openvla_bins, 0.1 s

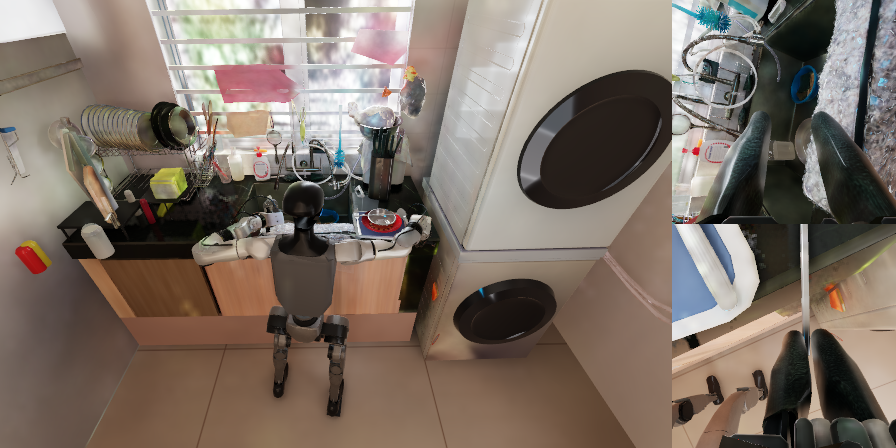R 357 85 1316, 19 40 90, 93 22 -30, 4. L -228 -32 1275, 52 -20 83, 18 98 12, 28. Camera 886, 0 -79 -61

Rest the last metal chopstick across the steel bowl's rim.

127 125 126 139 132 129 0 128 128 128 128 128 128 94
